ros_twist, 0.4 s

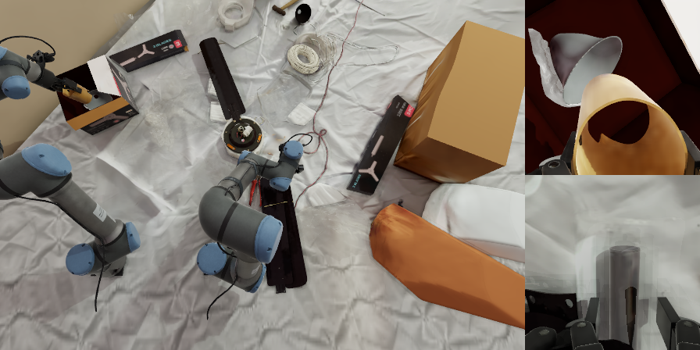R 394 -567 24, 0 0 -100, 6 -100 0, 44. L 730 407 232, 16 -26 -95, -9 -96 25, 67. Camera -15 -449 1318, 30 0 -95, -1 -100 0

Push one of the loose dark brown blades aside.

right_twist: {linear: {x: -0.049, y: -0.003, z: 0.000}, angular: {x: 0.00, y: 0.00, z: 0.00}}
right_gripper: {position: 0.044}
left_twist: {linear: {x: 0.002, y: -0.002, z: -0.011}, angular: {x: 0.00, y: 0.00, z: 0.00}}
left_gripper: {position: 0.028}
